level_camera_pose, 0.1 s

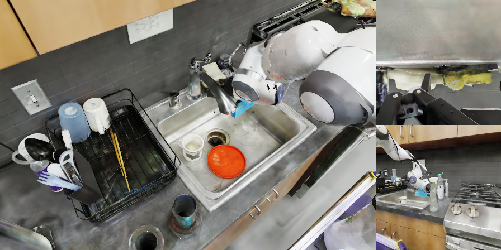R 106 729 813, -58 48 66, -76 -3 -65, 88. Camera 875, 0 78 63, 100 0 0
R527682453442548566424497435088

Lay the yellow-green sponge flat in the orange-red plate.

R525683456441548566424496435088
